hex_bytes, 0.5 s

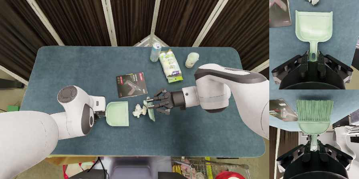R 79 674 193, -95 31 -9, 10 -1 -100, 21. L -200 790 169, 8 100 1, 9 0 -100, 29. Camera 838, 0 93 37, 100 0 0

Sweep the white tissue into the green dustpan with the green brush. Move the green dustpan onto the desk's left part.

86A7F579E7FF6777FAFFF7FF80182B800800800FFF
